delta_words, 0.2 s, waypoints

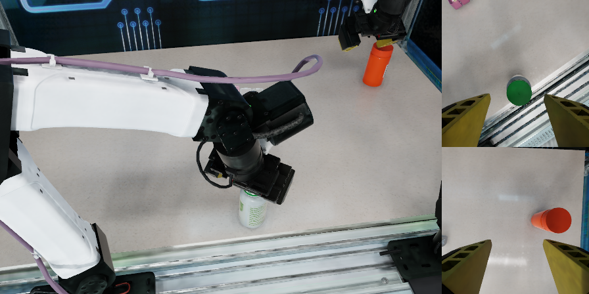R 341 479 834, -7 90 42, 98 -2 19, 78. L 48 502 428, 18 90 39, 88 3 -47, 81. Camera 620, 0 70 71, 100 1 0

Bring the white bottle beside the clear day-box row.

R left 56 up 13 near 49 tipaway 8 ccw 10 tipleft 5 open 1 L right 6 down 9 away 3 tipnear 1 cw 2 tipright 1 close 1
